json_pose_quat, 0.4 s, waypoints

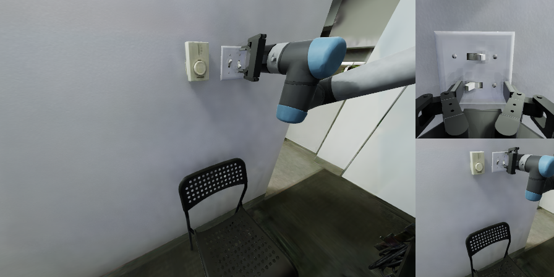R 695 206 496, 100 0 0, 0 0 100, 58. Camera 220 574 493, 78 -36 -51, -42 -91 -1
{"arm": {"position": [0.695, 0.206, 0.496], "rotation": [0.500, 0.499, 0.501, 0.500], "gripper": 0.058}}

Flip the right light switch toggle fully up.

{"arm": {"position": [0.696, 0.205, 0.509], "rotation": [0.500, 0.500, 0.502, 0.498]}}
